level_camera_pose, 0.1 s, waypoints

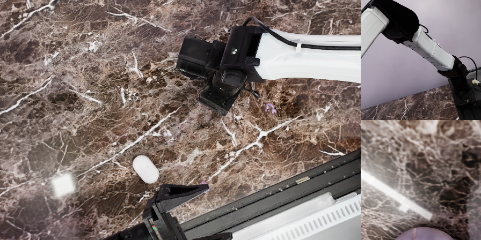R 87 734 199, -3 100 1, 51 0 86, 63. L 46 515 -46, 91 -19 38, 42 31 -85, 83. Camera 753, 0 98 19, 100 0 0
R522684300497600501551500586063 L512629239591481538542531415083

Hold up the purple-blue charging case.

R523684300498600501553500585057 L512629239590481538542531415083
